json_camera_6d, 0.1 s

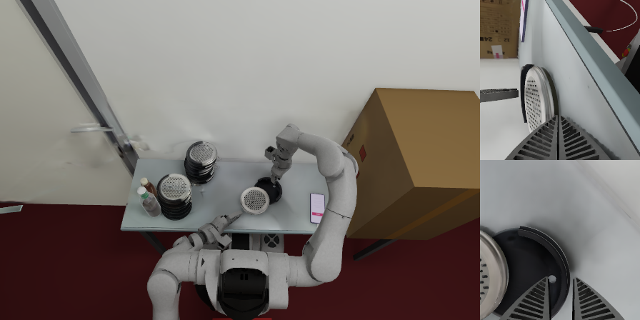R 188 102 1405, -2 52 85, 72 -58 37, 28. L 0 264 1343, 68 -31 67, -32 70 64, 0. Camera 1295, 3 -53 -85
{"right": {"position": [0.188, 0.102, 1.405], "rotation": [-0.690, -0.627, 0.361, 0.723, -0.581, 0.374], "gripper": 0.028}, "left": {"position": [0.000, 0.264, 1.343], "rotation": [0.666, 0.645, -0.374, -0.317, 0.699, 0.641], "gripper": 0.000}}

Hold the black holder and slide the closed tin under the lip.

{"right": {"position": [0.189, 0.102, 1.405], "rotation": [-0.689, -0.628, 0.362, 0.724, -0.578, 0.376], "gripper": 0.030}, "left": {"position": [0.000, 0.264, 1.343], "rotation": [0.666, 0.645, -0.374, -0.318, 0.699, 0.640], "gripper": 0.000}}
